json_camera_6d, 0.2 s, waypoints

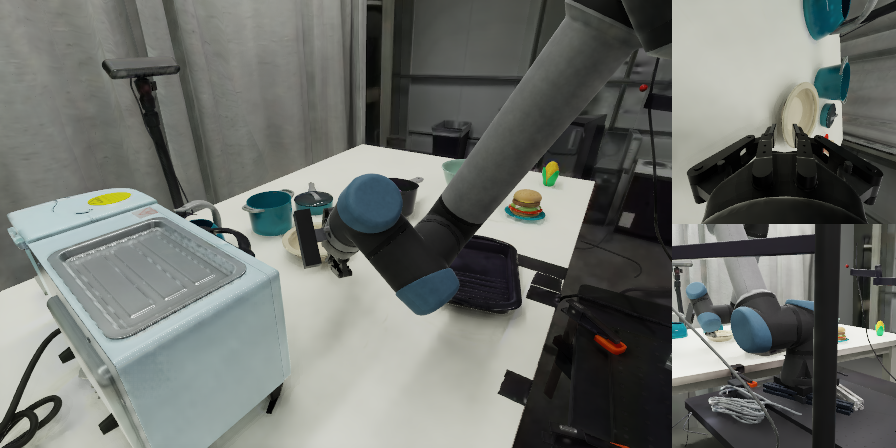R -12 53 713, -20 28 94, -22 -95 24, 26. Camera 435, -3 -89 -46
{"arm": {"position": [-0.012, 0.053, 0.713], "rotation": [-0.954, 0.161, -0.251, -0.222, -0.946, 0.238], "gripper": 0.026}}

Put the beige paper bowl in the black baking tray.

{"arm": {"position": [-0.019, 0.058, 0.736], "rotation": [-0.954, 0.158, -0.254, -0.220, -0.947, 0.236], "gripper": 0.026}}
